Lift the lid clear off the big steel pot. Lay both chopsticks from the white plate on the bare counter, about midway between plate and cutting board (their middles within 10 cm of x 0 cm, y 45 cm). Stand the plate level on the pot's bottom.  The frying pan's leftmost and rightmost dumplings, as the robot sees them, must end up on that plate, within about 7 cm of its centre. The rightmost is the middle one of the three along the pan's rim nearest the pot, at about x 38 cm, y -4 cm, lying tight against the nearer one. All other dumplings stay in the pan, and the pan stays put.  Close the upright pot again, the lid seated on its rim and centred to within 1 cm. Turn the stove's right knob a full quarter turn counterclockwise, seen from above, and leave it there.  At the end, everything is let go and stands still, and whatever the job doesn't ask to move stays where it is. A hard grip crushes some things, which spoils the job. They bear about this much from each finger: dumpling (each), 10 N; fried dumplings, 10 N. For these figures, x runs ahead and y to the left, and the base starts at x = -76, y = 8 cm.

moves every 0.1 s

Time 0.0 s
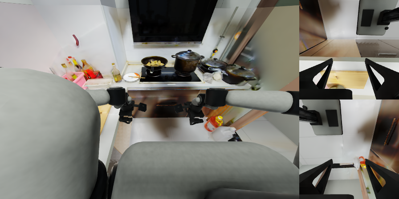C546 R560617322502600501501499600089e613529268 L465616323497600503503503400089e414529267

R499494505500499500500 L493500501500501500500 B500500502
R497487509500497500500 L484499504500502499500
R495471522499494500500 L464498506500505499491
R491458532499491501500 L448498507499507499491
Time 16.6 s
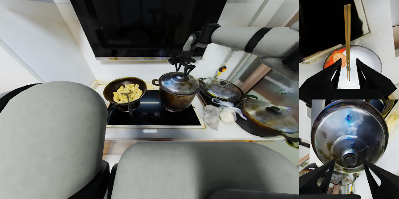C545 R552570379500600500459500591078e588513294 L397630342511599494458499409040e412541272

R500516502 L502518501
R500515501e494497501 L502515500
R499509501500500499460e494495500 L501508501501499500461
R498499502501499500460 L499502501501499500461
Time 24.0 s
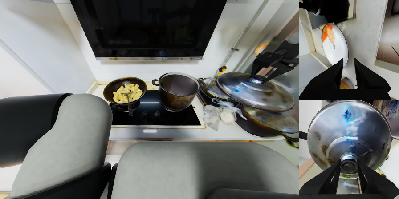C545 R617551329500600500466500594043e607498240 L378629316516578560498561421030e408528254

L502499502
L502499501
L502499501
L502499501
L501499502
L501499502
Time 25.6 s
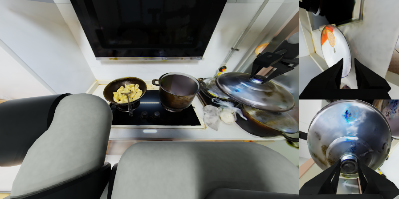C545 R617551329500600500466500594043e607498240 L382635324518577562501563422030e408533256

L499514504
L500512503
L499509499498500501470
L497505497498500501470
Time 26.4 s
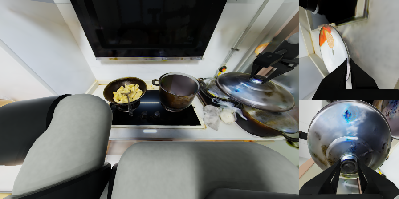C545 R617551329500600500466500594043e607498240 L382637327517576562501563422008e408537258

L497503495
L498503495
L500504496
L500504496
L501497496
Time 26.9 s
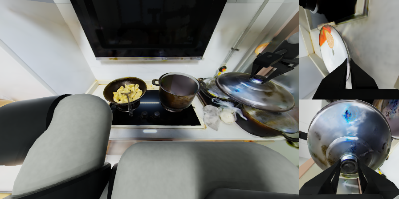C545 R617551329500600500466500594043e607498240 L381637326517577562500563422008e408536257

L501490496
L501474497
L500458501
L498452506
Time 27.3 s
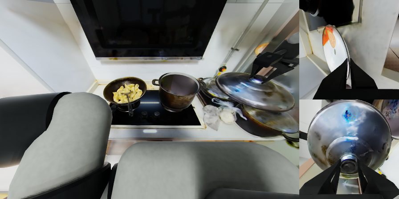C545 R617551329500600500466500594043e607498240 L382630322518580557500558418006e408528255

L497451511505499500494
L499462511505499500495
L500469513506500499495
L500477514506500499495
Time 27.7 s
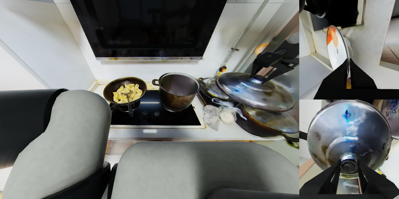C545 R617551329500600500466500594043e607498240 L382622321517581556500557418006e409521252

L500482513506499499495
L499484513506499500495
L499484513506499500495
L499484514506500500495
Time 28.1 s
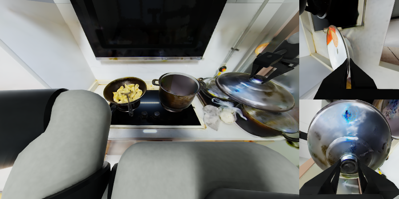C545 R617551329500600500466500594043e607498240 L382622321518581556500557418006e409521252

L499484514506500500495
L498487512505499500495
L499492507503499500495
L501496503
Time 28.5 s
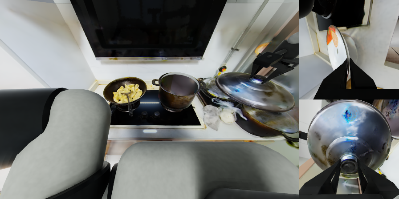C545 R617551329500600500466500594043e607498240 L382618324517579559501560420006e410520252

L501498502
L499499501
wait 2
L500492501
L500485501
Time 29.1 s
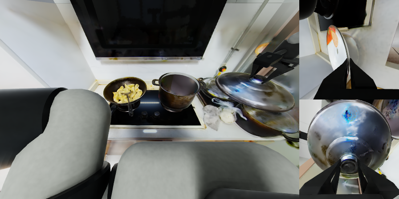C545 R617551329500600500466500594043e607498240 L382617324517578560501561421006e410520252

L501468500
L502456498
L502441499
L501432500
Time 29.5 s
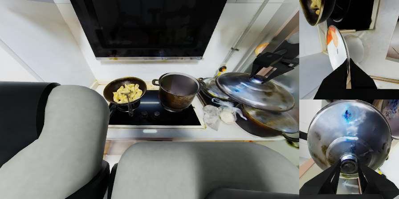C545 R617551329500600500466500594043e607498240 L383601325517578560501561421006e413509246

L506431500
L511432502
L528445506499502500495
L540456508498503500495
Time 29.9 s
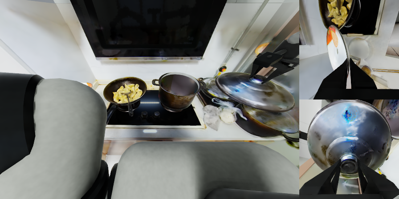C545 R617551329500600500466500594043e607498240 L388574327517578560501561421006e420497236

L555475511497503500495
L562487512497502501495
L567494513497503500495
L566495513497503500495
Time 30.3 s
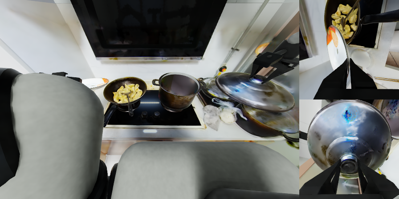C545 R617551329500600500466500594043e607498240 L416567333519580557498559419006e425492228

L564496514498503500495
L566498513497503500495
L569499514497504500495
L572499514497505500495
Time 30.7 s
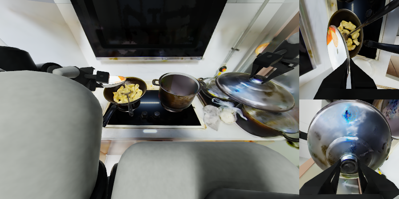C545 R617551329500600500466500594043e607498240 L438565338519581555497557418006e423493228

L571499515497504500495
L571499514497504499495
L573499513497505499495
L575498513497505499495
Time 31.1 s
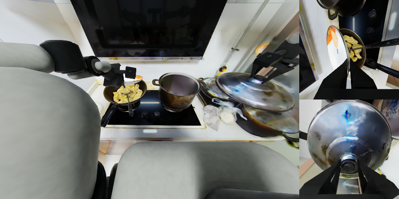C545 R617551329500600500466500594043e607498240 L464565344520583552496554416006e415503242

L578495515498506500495
L578494515499507500495
L577496514498507499495e523520573
L575496515498505499495e536509568
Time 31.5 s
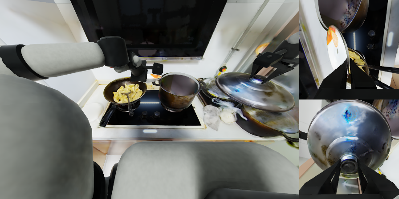C545 R617551329500600500466500594043e607498240 L495565351522586547492549413006e419516273

L574492516500504501495
L577489516500506500495
L576495512498506500495
L574497512498504500495
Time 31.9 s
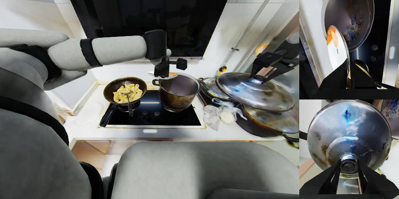C545 R617551329500600500466500594043e607498240 L519563357523586545489548413006e436518293

L572497512499504501495
L569498510499505501495
L554509507497504501495
L541519505496503501495
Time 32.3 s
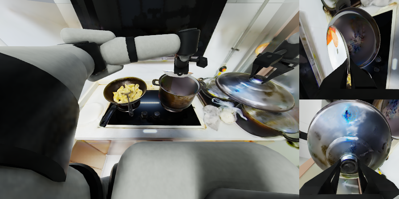C545 R617551329500600500466500594043e607498240 L544563363524587543486547413006e458519305

L522530503496502501495
L511535502496502500495
L505529500497502500495
L502518502
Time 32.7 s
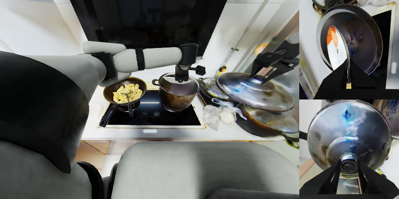C545 R617551329500600500466500594043e607498240 L548575364523590537485541410006e463525307

L505505502
L505501501
L504501500
L504501500
L504501500
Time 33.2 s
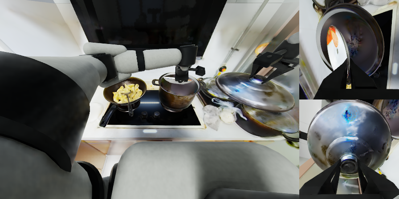C545 R617551329500600500466500594043e607498240 L548576364524590537484541410006e463526307

L504501500
L503501499
hold
hold
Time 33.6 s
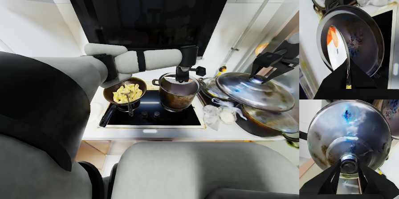C545 R617551329500600500466500594043e607498240 L549576364524589538484542411006e463526308

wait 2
L501508501497500501495
L502515503495500501495
L504530504490500502495
L507542506486500503495
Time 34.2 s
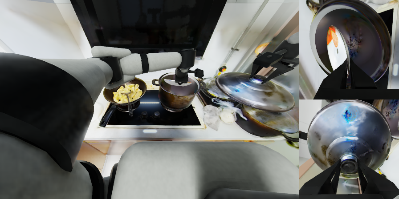C545 R617551329500600500466500594043e607498240 L550584367522593530483534408006e467528309

L507542504486500503495
L507535501489500502495
L506522499493501501495
L504514498495501500495
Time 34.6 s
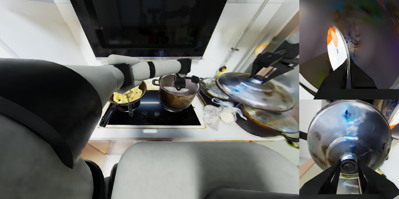C545 R617551329500600500466500594043e607498240 L552597369520596518483522404006e474533310

L502507497497500500495
L501502498
L501500498
L500500498
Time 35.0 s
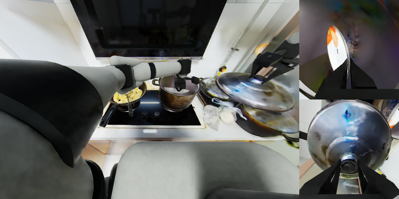C545 R617551329500600500466500594043e607498240 L553598369520596517482521404006e475534310

L499500498
L499500498
hold
L499506497496500501506
L498513495493500501500
L498520493491500502500
L498523492490500502500
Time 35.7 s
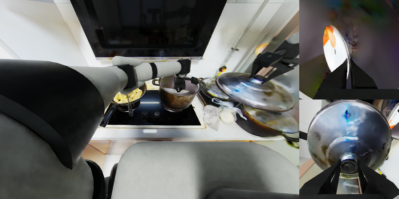C545 R617551329500600500466500594043e607498240 L553600368518598511483514403007e477535310

L498525491490500501506
L498526489489500501500
L496529488489500502506
L495529488490500502506
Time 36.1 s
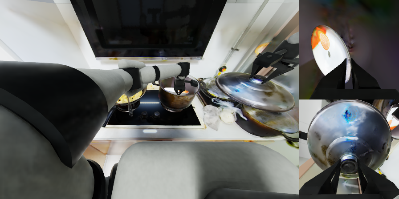C545 R617551329500600500466500594043e607498240 L554606367518598502481505402012e481537310

L493530488491499502506
L492531488491499502506
L492529489491499503506
L492527489491499503507
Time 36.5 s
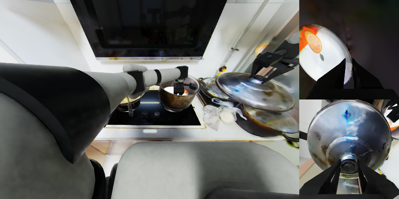C545 R617551329500600500466500594043e607498240 L554613365516599495482498402017e484540310

L493520490493499502520
L493515492496500501519
L496506497499500500513
L498503498
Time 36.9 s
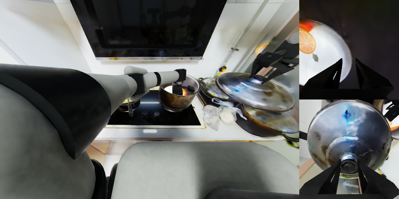C545 R617551329500600500466500594043e607498240 L552617363515598491482493402035e484541309

L499502497
L499503497
L499502499
L499502500
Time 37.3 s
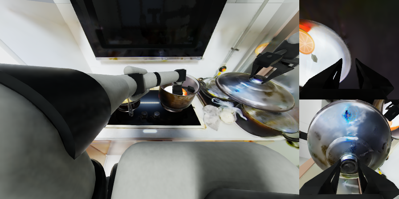C545 R617551329500600500466500594043e607498240 L552617363515598490482493402036e484541309

hold
hold
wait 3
L500491500
L500482500
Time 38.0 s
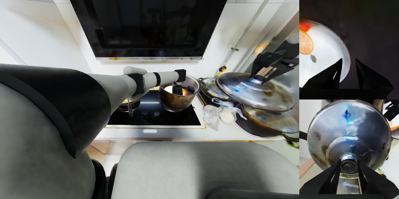C545 R617551329500600500466500594043e607498240 L552617362515598490482492402036e483542309

L499461505500499500500
L499443508500498500500
L499431513501497500500
L499429514502496500500
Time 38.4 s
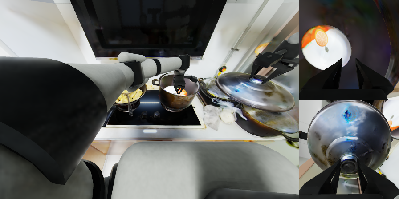C545 R617551329500600500466500594043e607498240 L551596366516598491486493401036e482530309

L491434515501493500500
L481440516499491500500
L460459516497484500500
L446475515496480499500
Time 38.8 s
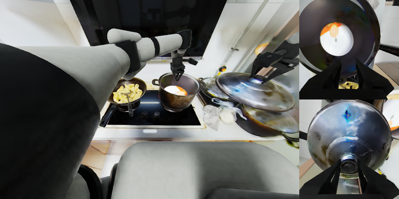C545 R617551329500600500466500594043e607498240 L542575372518598493503492400036e480519307

L435490513494478499506
L432497511494477498506e466491495
L433500510494477498500e469492494
L432498514495476499500
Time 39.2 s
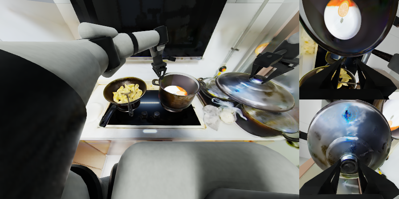C545 R617551329500600500466500594043e607498240 L518576376523597490529483406041e468517306

L432499513495476499500
L433501511495476498500
L435510508494476497500
L436519505493476497500
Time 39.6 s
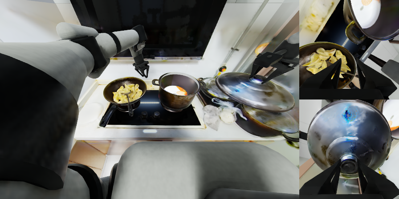C545 R617551329500600500466500594043e607498240 L488578381528596492562475425041e458518305

L443532498493477498506
L451540494495479498506
L472542496496486498500
L488540500497492499500e501519505
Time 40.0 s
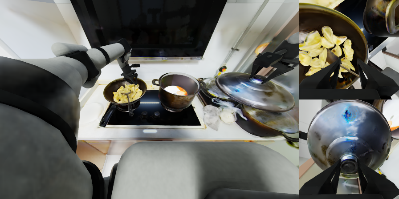C545 R617551329500600500466500594043e607498240 L470593380532594494578470446046e451525305

L504531504499497499500
L512522506
L513516506
L508513506
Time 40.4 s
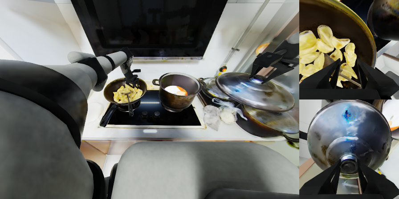C545 R617551329500600500466500594043e607498240 L473601382533594493579468447046e454530307

L505506504
L503501502
L502498502
L501498502
L501498502
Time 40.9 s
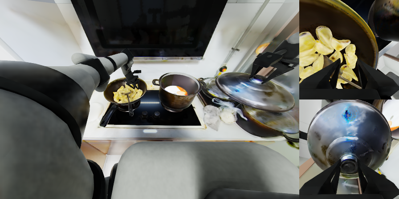C545 R617551329500600500466500594043e607498240 L473603382533594493579469447046e455531307

L502498502
L502498501
hold
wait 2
L503503500
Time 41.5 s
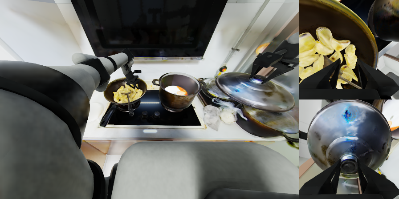C545 R617551329500600500466500594043e607498240 L474603382533594494579469447046e456531307

L505506499
L508511498500501501500
L510515496
L511514497
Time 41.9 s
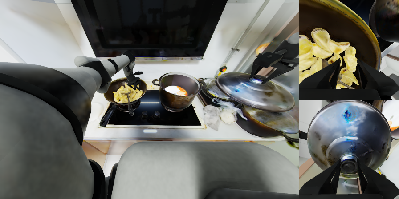C545 R617551329500600500466500594043e607498240 L475606383532595494579470446046e456533308

L509512497
L506510497
L504508497
L504507498
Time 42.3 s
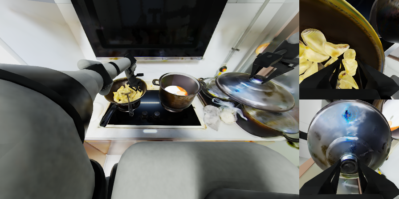C545 R617551329500600500466500594043e607498240 L477610382532595494578470446046e456535308

L505507498e505500501
L504508498
L501507499
L501505500
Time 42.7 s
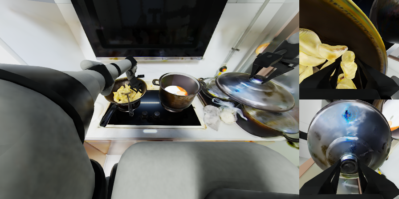C545 R617551329500600500466500594043e607498240 L479613381533594493578469446046e457536308

L502506500
L501507499
L501508498
L500507498499500500490
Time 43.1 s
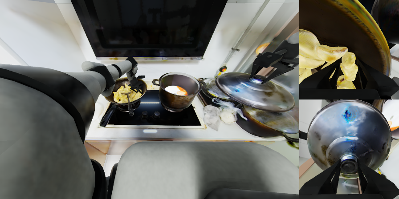C545 R617551329500600500466500594043e607498240 L480614381532594494578469446046e458537308

L500505498500500500490
L501505498500500500495
L501505498
L500504498499500500495
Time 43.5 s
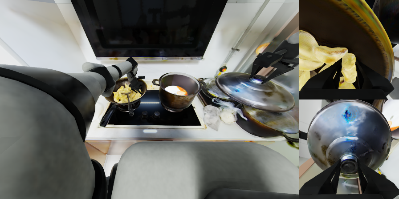C545 R617551329500600500466500594043e607498240 L480616381532594494578470445035e458537308

L500503499499500500495
L500502499
L501501498
L501501498
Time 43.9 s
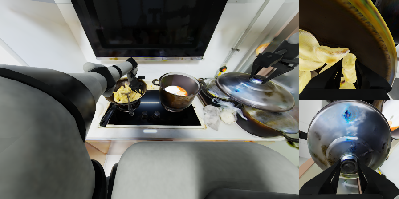C545 R617551329500600500466500594043e607498240 L479616382532595494578470446032e458537309

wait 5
L501501499500500500506
L500501499500500500506
L501501500500500500496
L501501500500500500494
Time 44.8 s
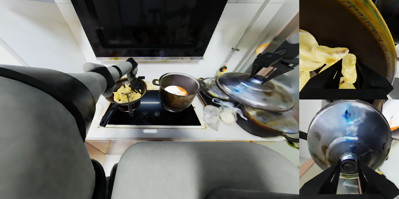C545 R617551329500600500466500594043e607498240 L480616381532594494578469446035e458537309

hold
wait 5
L499494500
L497488501
L495472501
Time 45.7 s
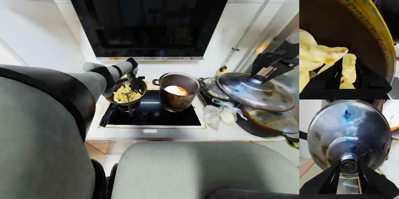C545 R617551329500600500466500594043e607498240 L480615380533594492578469446032e458536308

L494459502
L494454505
L497458504
L499471501
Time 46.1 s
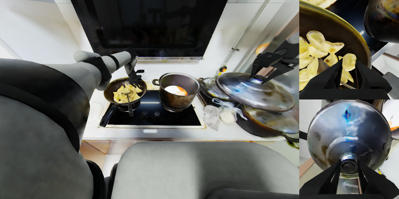C545 R617551329500600500466500594043e607498240 L479601381533594493578469446032e457529307

L499479501
L497488501
L497493501
L497495501
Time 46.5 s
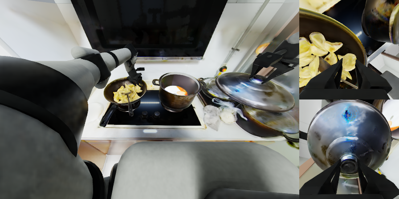C545 R617551329500600500466500594043e607498240 L480598381533594493578468445032e457527307

L497495501
L497496501
L496496501
L497496501
L498497501
hold
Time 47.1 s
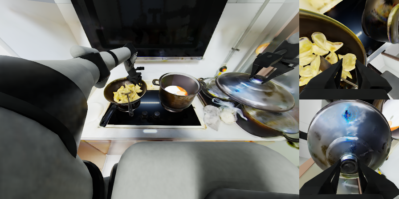C545 R617551329500600500466500594043e607498240 L479597381533594493578469446032e457527307

hold
hold
hold
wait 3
L503492500501502500500
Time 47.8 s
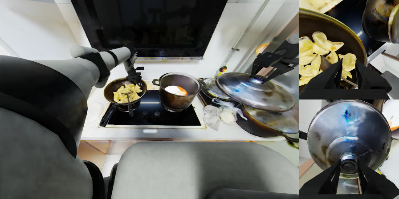C545 R617551329500600500466500594043e607498240 L479597381533594493578469446032e457527307

L506484500502503501500
L515463500504507501500
L521448500506510502500
L535445504509514502500
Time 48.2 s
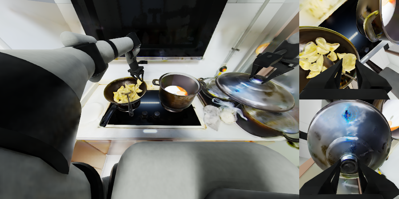C545 R617551329500600500466500594043e607498240 L485582381529596496573475436032e459519305

L545450506510517503500
L558469506509519504500
L570482507510520504500
L574494508509520503500
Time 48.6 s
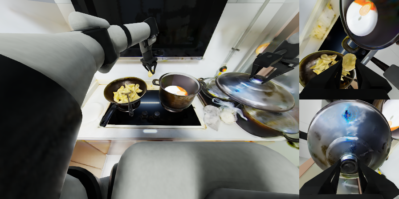C545 R617551329500600500466500594043e607498240 L507571384523597501555488417032e469513305

L570499511510519504500
L569499511510518504500
L573499509510519503500
L572505508509518503500
